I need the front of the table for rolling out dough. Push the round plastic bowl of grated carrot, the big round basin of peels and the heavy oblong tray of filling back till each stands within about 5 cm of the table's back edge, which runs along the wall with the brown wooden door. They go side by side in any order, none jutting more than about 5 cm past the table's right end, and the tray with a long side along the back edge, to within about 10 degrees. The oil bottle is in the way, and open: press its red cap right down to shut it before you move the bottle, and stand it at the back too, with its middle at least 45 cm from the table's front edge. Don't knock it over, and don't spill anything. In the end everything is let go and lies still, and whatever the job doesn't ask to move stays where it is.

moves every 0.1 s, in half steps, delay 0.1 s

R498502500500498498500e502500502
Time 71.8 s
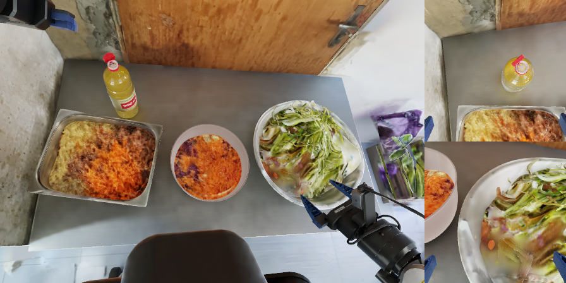C566 R598661284465559573590499544101e603638175 L435600346503583556600501492101e426563248

R496506502500492494500e504498504
R490512501501484488500e509496509
R484516503499478482500e513496515
R480522502500472476500e519494520
R476526502502464472500e520492524
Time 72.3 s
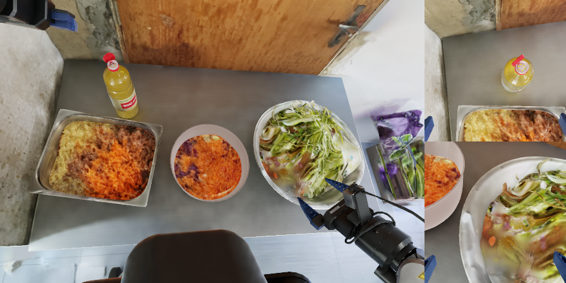C566 R595664285462563568581487557101e605637177 L435600346503583556600501492101e426563248

R474530500501458468500e524490526
R472532500501452466500e528488532
R472532498503448464500e527488534
R474534496503446464500e525486534
R474536494503442464500e527484538
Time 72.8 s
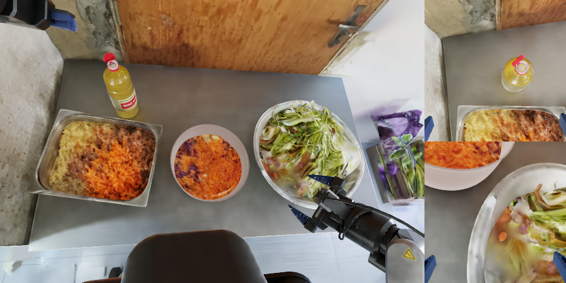C566 R589672284458575551541465584101e611634185 L435600346503583556600501492101e426563248

R477536490503438462500e525482540
R481534488503438464500e523482540
R485532487503436466500e523482540
R489530487503436468500e521480540
R493528485502440470500e517480539
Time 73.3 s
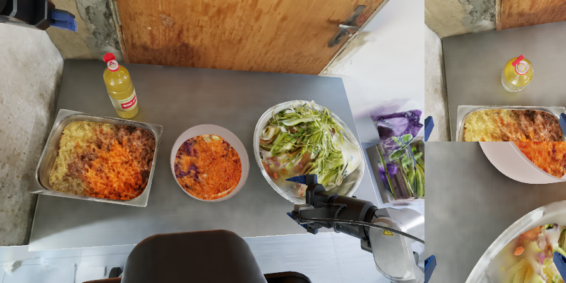C566 R585681281461587530476459588101e617629194 L435600346503583556600501492101e426563248

R495526486500442472500e515482535
R497524484500444474500e513482535
R499520486500448478500e512482531
R501516486499454482500e508484527
R503512490499462484500e506486525
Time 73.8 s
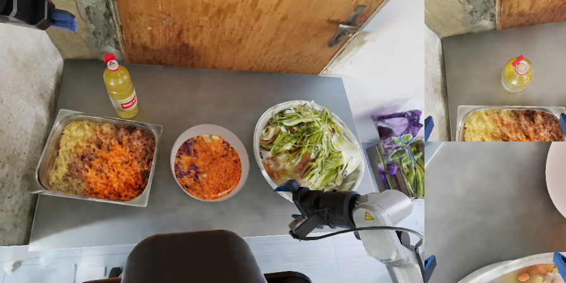C566 R584686277471595514430469564101e620625202 L435600346503583556600501492101e426563248

R505510492499470488500e505488518
R503508492499476492500e503492514
R502504496498486496500e501496508
Re502498504
hold
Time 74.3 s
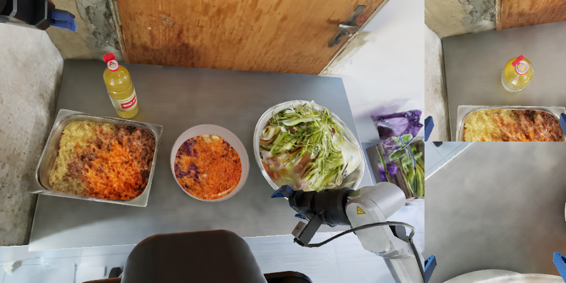C566 R585688276475596509418474551101e621623206 L435600346503583556600501492101e426563248

hold
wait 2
R502512502
R504524504
R506530504
R504526504e502462506
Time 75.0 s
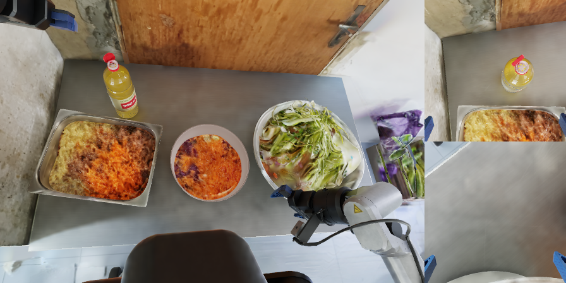C566 R586692276475596509418474551101e621622207 L435600346503583556600501492101e426563248

R504526506500498500500e503454510
R510530501
R510530503
R508526505
R509518513
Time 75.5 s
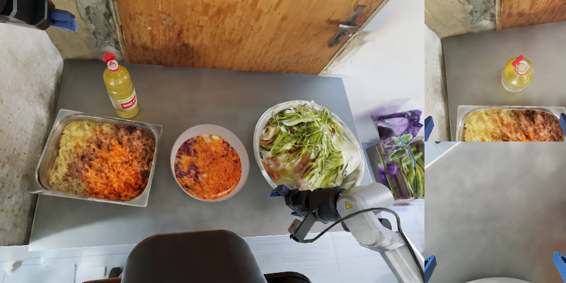C566 R587698278475596508417474550101e622616210 L435600346503583556600501492101e426563248

R512510521500498498500e502480524
R514508525e502480528
R515508519
R514504521502502498500
R520500532504502496500
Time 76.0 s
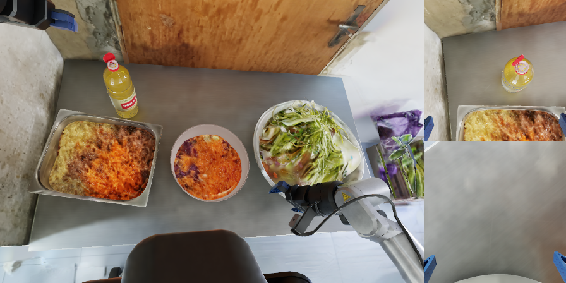C566 R589700282475596507417474549101e622614215 L435600346503583556600501492101e426563248

R523498534504502494500
R520498532504500494500
R520498532504500496500
R519496534504500496500
R519496536506502494500
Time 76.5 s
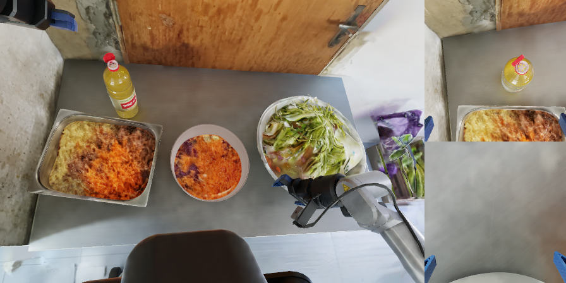C566 R593700289478597509416476549101e622611220 L435600346503583556600501492101e426563248

R518496531506502494500
R520496530504500496500
R521498534504500496500
R521496536506502494500
R520496532504502494500
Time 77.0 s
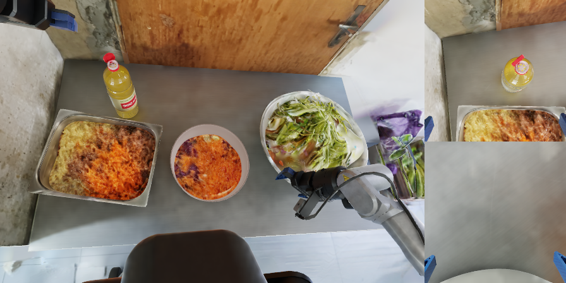C566 R597700295481597512415477548101e621608225 L435600346503583556600501492101e426563248

R518496529504500496500
R521496534504500494500
R521496534506500494500
R520496532506500496500
R518496531504502496500
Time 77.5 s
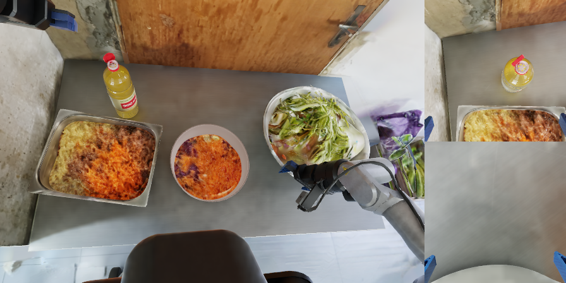C566 R601700301483598514415479548101e619603231 L435600346503583556600501492101e426563248

R519496534504502494500
R521496534504500494500
R520498530
R520498530504500494500
R522498530504500494500
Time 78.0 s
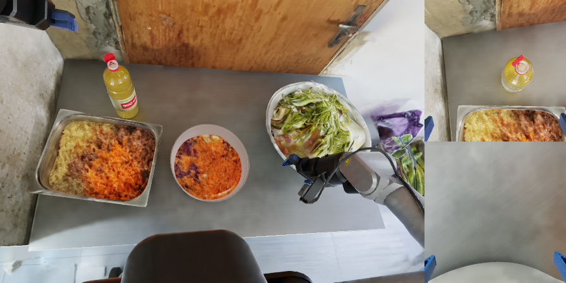C566 R604700307486598516414480547101e617598238 L435600346503583556600501492101e426563248

R522498530504500494500
R522498530504502494500
R520496532504502496500
R520496532504500496500
R521496536506500494500
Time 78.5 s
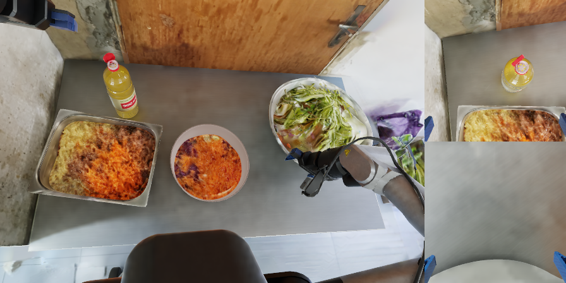C566 R608700313489598517414482547101e613595244 L435600346503583556600501492101e426563248

R518496531506502494500
R518496531504502496500
R517496533504500496500
R521496536506500494500
R518496531506500494500
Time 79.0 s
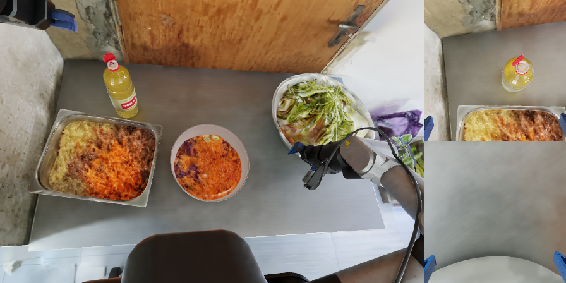C566 R612700319492598520413484547101e611595249 L435600346503583556600501492101e426563248

R518496531504502496500
R517496533504502496500
R521494536506500494500
R518496531504500496500
R518496531504500496500
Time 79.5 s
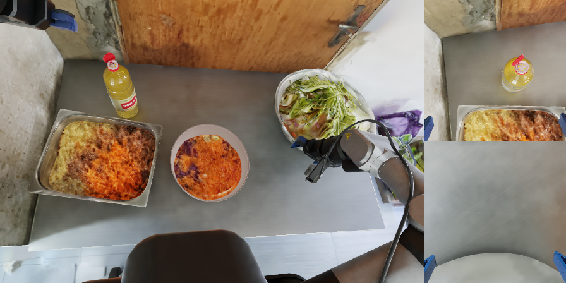C566 R616700325495598521413485547101e608596254 L435600346503583556600501492101e426563248

R517496533504500494500
R517496533506502494500
R515494533506502496500
R493470491
R472444452
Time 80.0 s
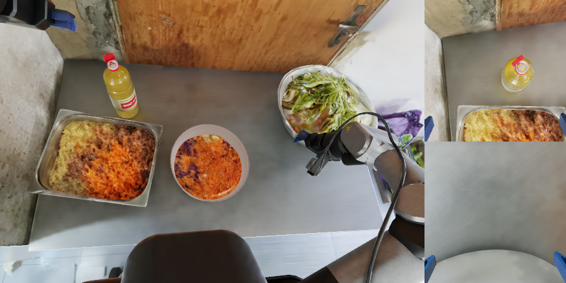C566 R619698329499597524413488548101e608597254 L435600346503583556600501492101e426563248

R456420444
R457402462
R469386492506498502500
R477376510506498504500
R487420515506498502500
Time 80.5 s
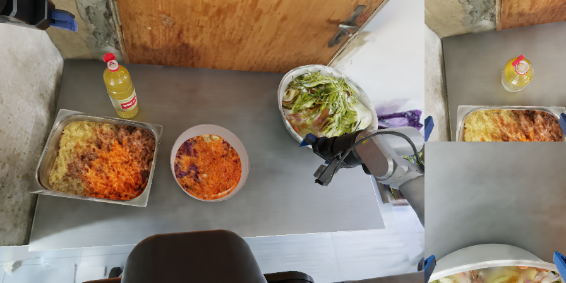C566 R612674319499597522413488548101e616595238 L435600346503583556600501492101e426563248

R493470511
hold
hold
hold
R498500502502502502500e500502500
R496500504504506506500e502506496
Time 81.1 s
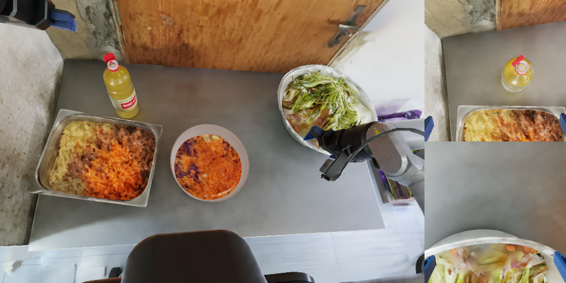C566 R611670320498597525413486547101e616596236 L435600346503583556600501492101e426563248

R491502507505512512500e504510494
R485504515508516521500e507516492
R480506519510522527500e509522491
R474508522509526533500e511530491
R463506531511528539500e511538493
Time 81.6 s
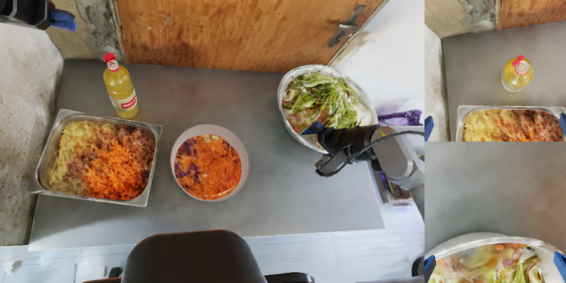C566 R607672324484593533426467559101e618601235 L435600346503583556600501492101e426563248

R451504540511532545500e510546497
R440502547510532551500e510552503
R426502554510530557500e505558510
R413500561505530561500e500562520
R399496564501528562500e495562532
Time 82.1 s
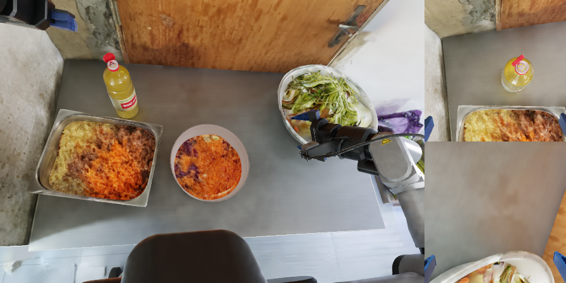C566 R591673336455576548469437571101e619614237 L435600346503583556600501492101e426563248

R380488571497524564500e489562543
R366482572493520564500e480558555
R350474570489516563500e471552566
R338468566485510561500e462544573
R327462559481506557500e454534581
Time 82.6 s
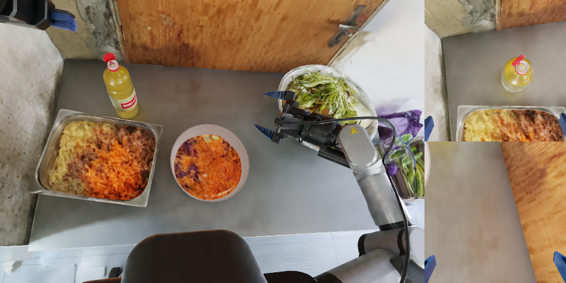C566 R556668353430546554521441578101e614627250 L435600346503583556600501492101e426563248

R317456552480502553500e445522584
R312454539478498546500e437508585
R313454527475496538500e429496585
R316452516474494530500e423484580
R321452506476492522500e420472576
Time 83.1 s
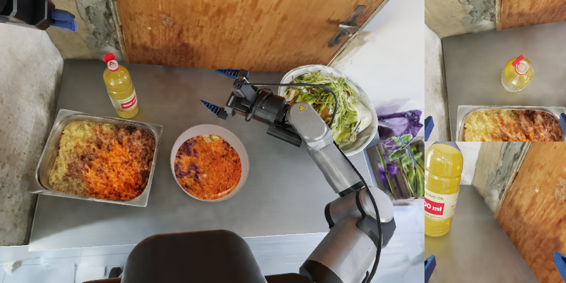C566 R511657363416526547540473588101e599629269 L435600346503583556600501492101e426563248

R332458497479492516500e418462568
R344462490479494510500e419454558
R361468487482496505500e420450548
R377468484486496501500e425448538
R395474484488498499500e430448529
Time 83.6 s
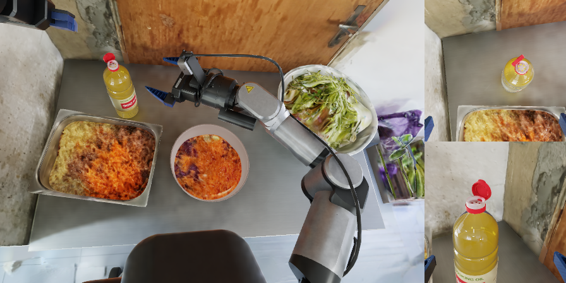C566 R474649361411526539539495592101e580620283 L435600346503583556600501492101e426563248

R411478487492500497500e436450521
R427482488494502496500e443454514
R442484491496502494500e451460508
R456486495e461468505
R470490498500502496500e472476502
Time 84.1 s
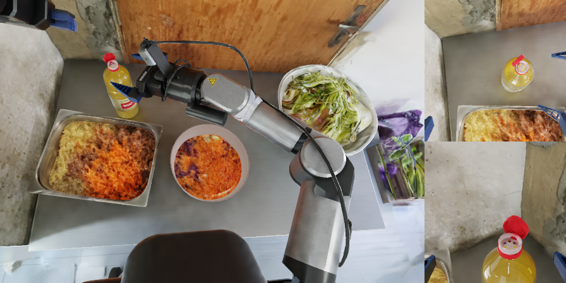C566 R457644358412530538540500592101e567610287 L435600346503583556600501492101e426563248

R484496499e484484501
R494498500e494492500
hold
hold
hold
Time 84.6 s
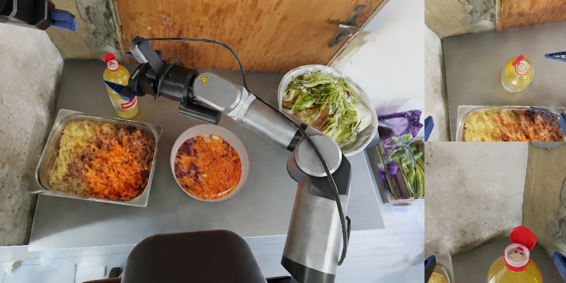C566 R455644358413531539541500591101e564608287 L435600346503583556600501492101e426563248

hold
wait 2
R490504505
R479508508
R473510510
R481508509
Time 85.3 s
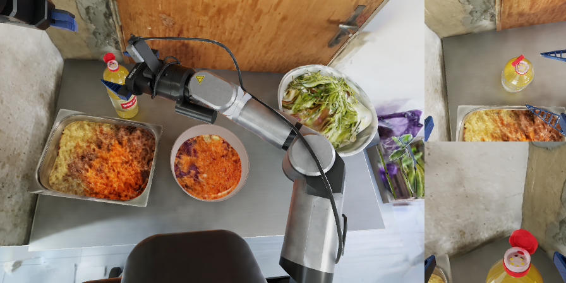C566 R451645360413531539541499591101e560609288 L435600346503583556600501492101e426563248

R481506509
R479506510
R473508510
R481506509
R481508507
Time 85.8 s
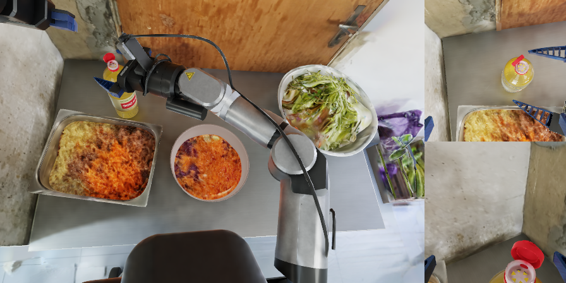C566 R446647362413531539541500591101e553612288 L435600346503583556600501492101e426563248

R479508510
R473510510
R481506509
R481506509
R479508512
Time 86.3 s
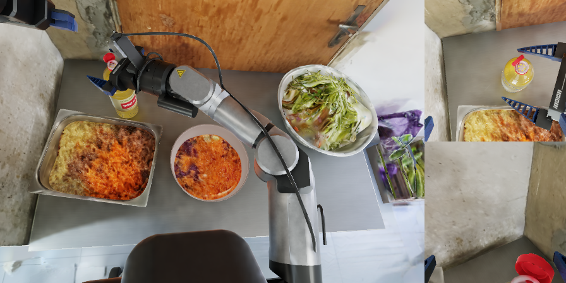C566 R441649364413531539541499591101e546615288 L435600346503583556600501492101e426563248

R473510512
R481506509
R495502492
R506498478
R512498475
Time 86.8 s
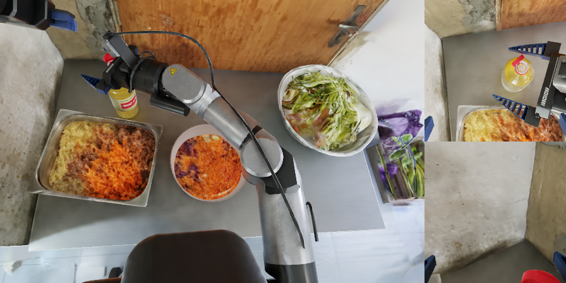C566 R438650364413530539541500591101e543616288 L435600346503583556600501492101e426563248

R514496475
R516498477
R514498477
R514498479
R512498479
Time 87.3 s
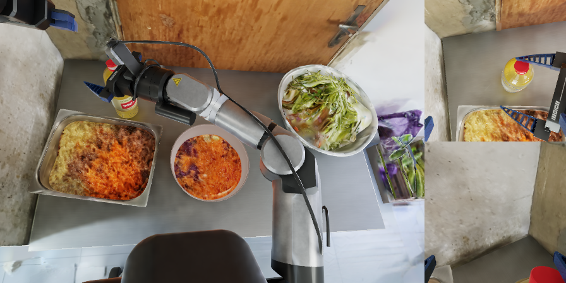C566 R441649358413531539541499591101e551613288 L435600346503583556600501492101e426563248

R511502483
R511504487
R509508493
R506514494
R504516496
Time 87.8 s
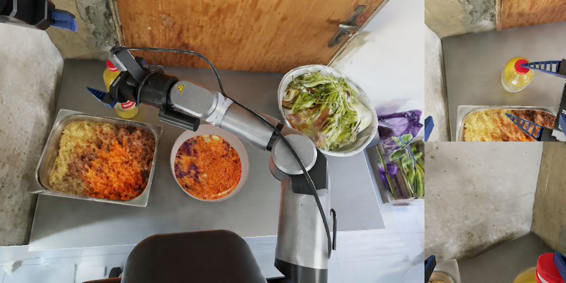C566 R443650355413531539541500591101e555612288 L435600346503583556600501492101e426563248

R502514500
R502514500
R500516500
R500518498
R502522498
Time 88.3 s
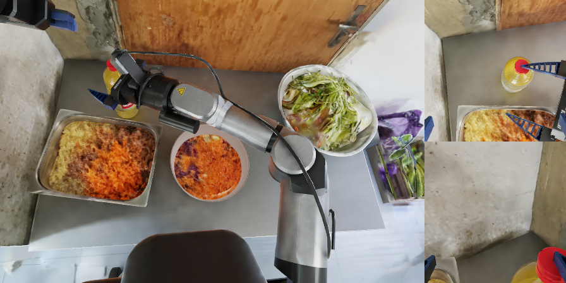C566 R443651356413530539541499591101e555613288 L435600346503583556600501492101e426563248

R502510498
R502496496
R506496506
R509494519
R508498529
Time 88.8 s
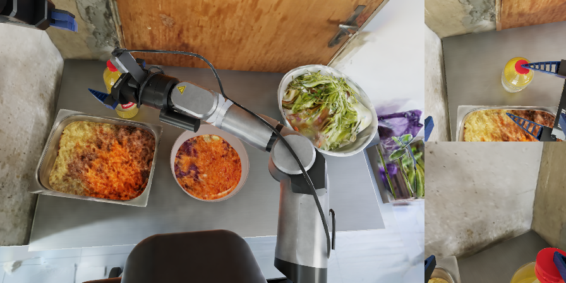C566 R444651357413531539541500591101e555613288 L435600346503583556600501492101e426563248

R506504527
R506510527
R505506518
R503508518
R504510522
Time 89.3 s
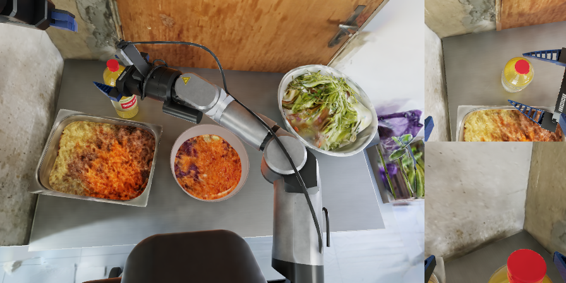C566 R445652363413531539540499591101e551617289 L435600346503583556600501492101e426563248

R506514527
R506512523
R505518516498504500500
R503524512500506500500
R501530510500506500500
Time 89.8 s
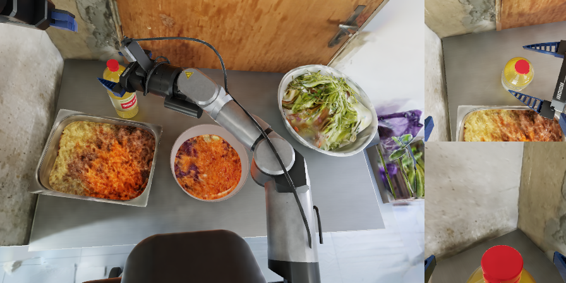C566 R446656368414531541543499590101e548621288 L435600346503583556600501492101e426563248

R503526508498506502500
R502524506498506502500
R500526502500506500500
R498528498500506500500
R500528498500506500500
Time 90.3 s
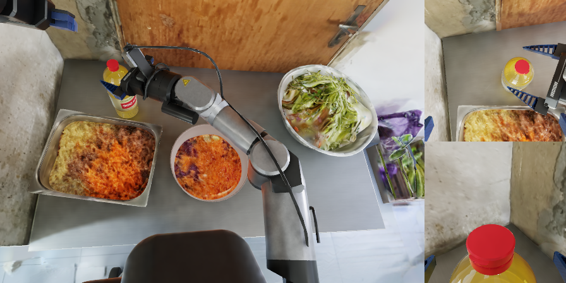C566 R447662369416531545548500588101e547625288 L435600346503583556600501492101e426563248

R500528498500506500500
R500524498500506500500
R498520496
R498518498498504500500
R500516498
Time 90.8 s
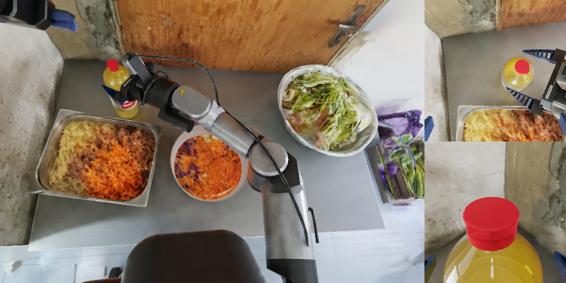C566 R447668370419531550552500585101e548628288 L435600346503583556600501492101e426563248

R500516498500502500500
R500514498
R498510498500504500500
R498510500
R498510498
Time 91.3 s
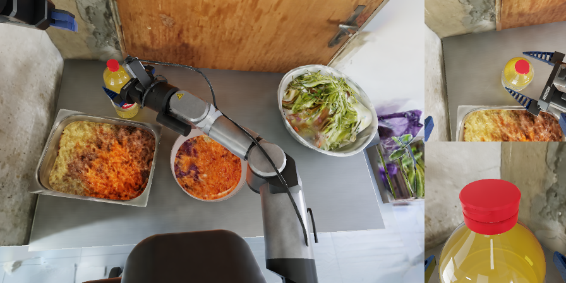C566 R447671369420531552554499584101e548629288 L435600346503583556600501492101e426563248

R502510500498502500500
R500508500
R500508498500502502500
R500508500
R500508500
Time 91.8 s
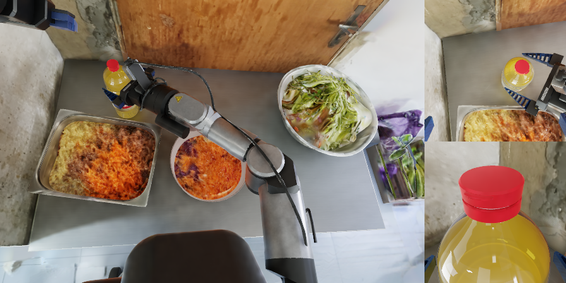C566 R447673369421531553555500583101e548631287 L435600346503583556600501492101e426563248

R500506500500502500500
R500506498
R500508498500502500500
R502510500
R500510498498502500500
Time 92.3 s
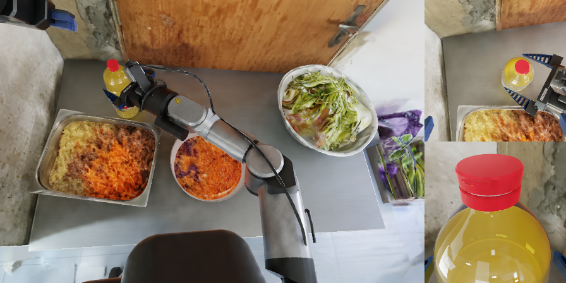C566 R447675369422531554556499583101e547632287 L435600346503583556600501492101e426563248

R498508500
R498504500
hold
hold
hold
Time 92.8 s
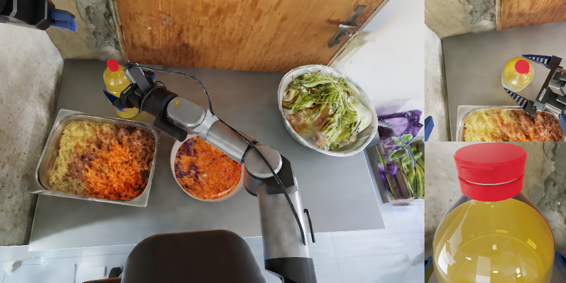C566 R447676369422531554557500582101e547632287 L435600346503583556600501492101e426563248

hold
R500500500500502500460
R500500500500502500460
R500500498500500500460
R502500500500500500460
R502500500500500500460
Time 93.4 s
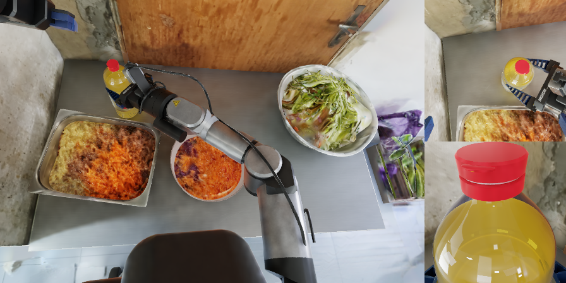C566 R447676369422531555557500582077e547632287 L435600346503583556600501492101e426563248

R500500500500500500460
R500500500500500500460
hold
R500494500
R500488500
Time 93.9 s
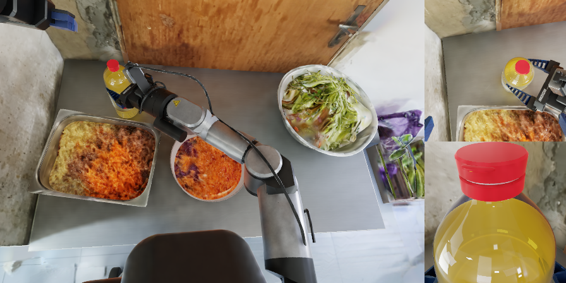C566 R447676369422531554557500582076e547632287 L435600346503583556600501492101e426563248

R500476500
R498466502
R498468506
R498478506
R500486504
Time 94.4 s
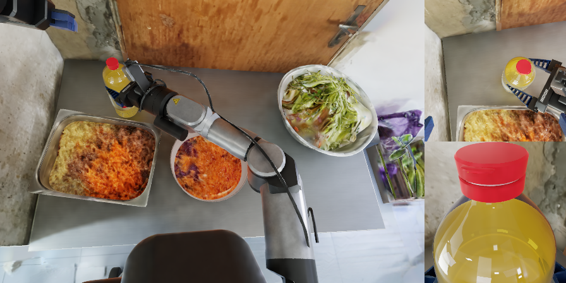C566 R447673369422532554557500582076e548629288 L435600346503583556600501492101e426563248

R500486504
R500486506
R498486506
R498490504
R498492502
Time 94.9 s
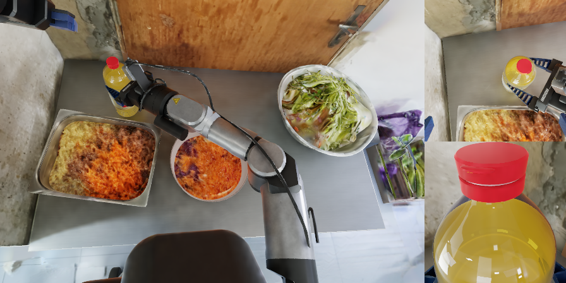C566 R447672369422532554557500582076e548628288 L435600346503583556600501492101e426563248

R498496500
hold
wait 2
R510500505500502500490
R521500512500506500490
R531500516500508500490
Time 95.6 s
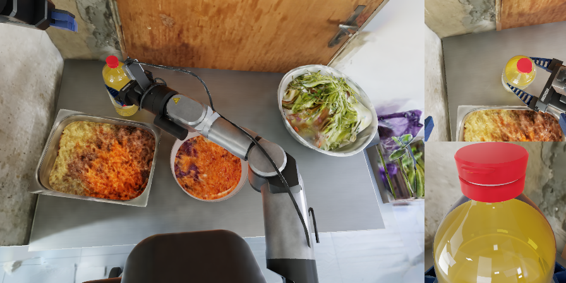C566 R448671370423531556559501581076e549628288 L435600346503583556600501492101e426563248

R531504516500506498490
R529504514500506498490
R529504514500506500490
R531504514500506500490
R531506514500508500490
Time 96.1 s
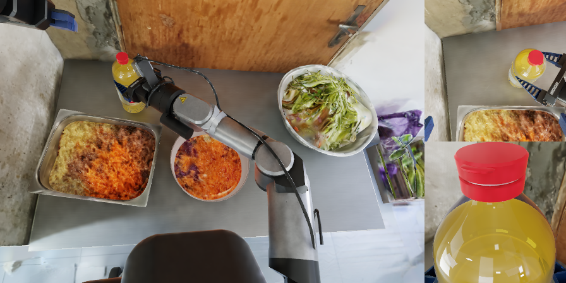C566 R455671374426531560563501578076e553627288 L435600346503583556600501492101e426563248

R531504514500508498490
R531506514500506498490
R531504514500506498490
R531504516500506500490
R529506514500506498490
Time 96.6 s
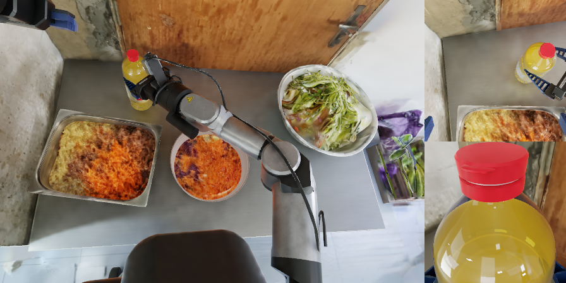C566 R462671377430531564567501574076e556626288 L435600346503583556600501492101e426563248

R531504514500506498490
R531502514500508498490
R531502516500508500490
R529504514502506500490
R531504514500506500490
